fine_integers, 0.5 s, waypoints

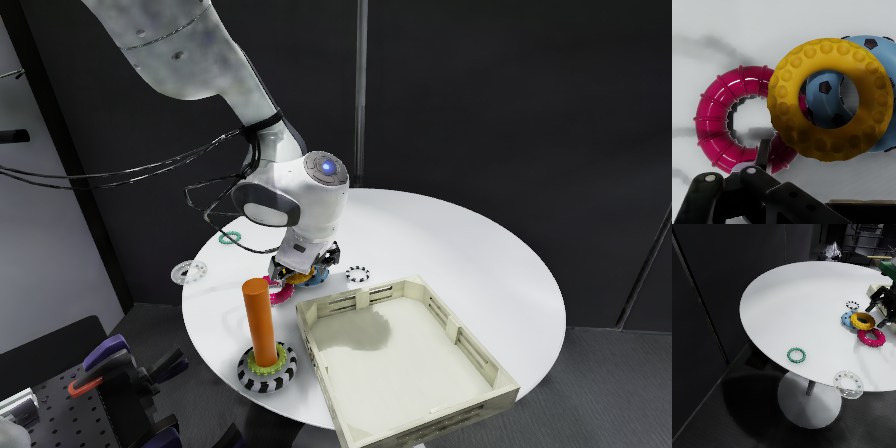R 559 23 42, 13 41 -90, 94 -33 -1, 88. Camera 185 -484 536, 60 63 -49, 72 -69 0
55899,2313,4232,-23118,-16413,-5116,8760

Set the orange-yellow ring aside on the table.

56667,4184,3605,-23115,-16454,-5127,8760
